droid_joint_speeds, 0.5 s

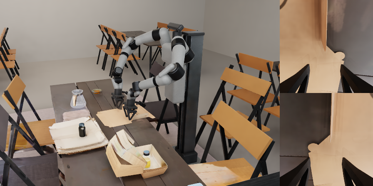R joints -67 39 -92 -89 -57 -30 -36, 390 -119 35, 13 6 -99, -11 99 5, 48. L joints -49 48 -75 -108 -57 -22 -58, 369 92 34, 14 -3 -99, -9 99 -4, 47. Camera 882 1695 821, -33 -88 -34, -94 35 0

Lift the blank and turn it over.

[0.08, 0.41, -0.24, -0.61, -0.35, 0.52, 0.03, 0.54, 0.11, 0.27, -0.35, -0.49, -0.45, 0.54, 0.10, 0.55]
